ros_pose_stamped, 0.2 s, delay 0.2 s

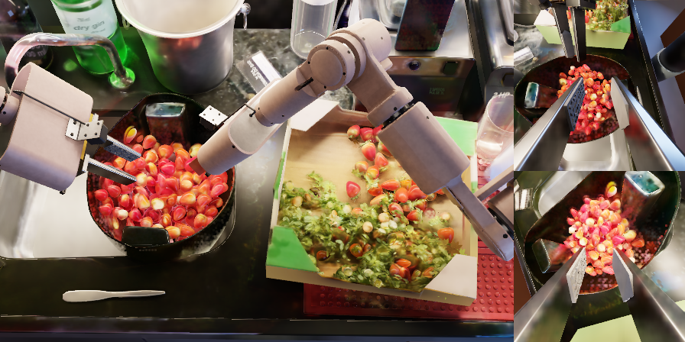R 501 86 99, 9 53 -85, 79 -55 -26, 32. L 458 196 164, -7 -66 -75, -100 9 1, 32. Camera 66 18 896, 46 -2 -89, -4 -100 0
right_pose: {position: {x: 0.5007, y: 0.0858, z: 0.0991}, orientation: {x: -0.867, y: -0.413, z: -0.159, w: 0.227}}
right_gripper: {position: 0.0316}
left_pose: {position: {x: 0.4576, y: 0.1963, z: 0.1636}, orientation: {x: 0.633, y: -0.688, z: 0.236, w: 0.266}}
left_gripper: {position: 0.0324}

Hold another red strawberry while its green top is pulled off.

right_pose: {position: {x: 0.5004, y: 0.0247, z: 0.1156}, orientation: {x: -0.973, y: -0.077, z: -0.054, w: 0.211}}
left_pose: {position: {x: 0.4576, y: 0.1961, z: 0.1636}, orientation: {x: 0.633, y: -0.688, z: 0.236, w: 0.266}}
left_gripper: {position: 0.0333}
